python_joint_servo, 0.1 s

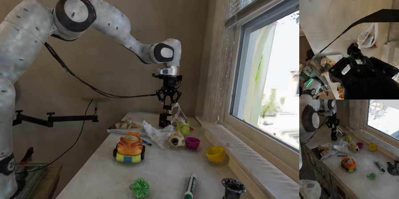R joints 35 27 -14 -83 6 109 136, 640 274 107, 0 0 -100, 90 -43 0, 31. Camera 329 -562 266, 24 96 -14, 97 -23 8
arm.servo_j([0.602, 0.478, -0.249, -1.443, 0.108, 1.909, 2.375])
arm.gripper.move(0.031)

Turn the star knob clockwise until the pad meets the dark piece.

arm.servo_j([0.603, 0.492, -0.247, -1.431, 0.110, 1.904, 2.373])
arm.gripper.move(0.000)
